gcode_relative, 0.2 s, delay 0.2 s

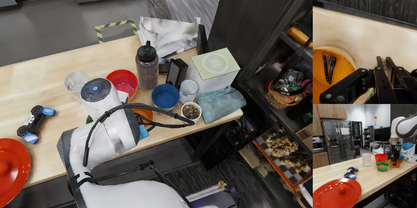R 365 97 59, 2 0 -100, -18 98 0, 12. Camera 96 49 773, 43 -16 -89, -33 -94 1

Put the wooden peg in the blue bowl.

G91 G1 X10.6 Y-24.0 Z4.4 A-0.2 B-1.8 C-5.0 S0.0
